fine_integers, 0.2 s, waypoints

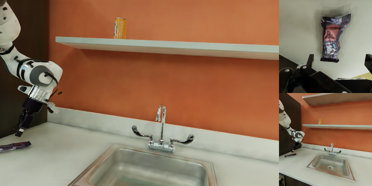R 508 345 71, -38 27 -89, -60 -80 1, 84. Camera -79 -378 402, 95 28 -15, 30 -95 7
50826,34461,7104,-27731,9268,6853,8380

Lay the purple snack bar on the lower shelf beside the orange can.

50463,35460,4042,-27562,9619,6590,8380
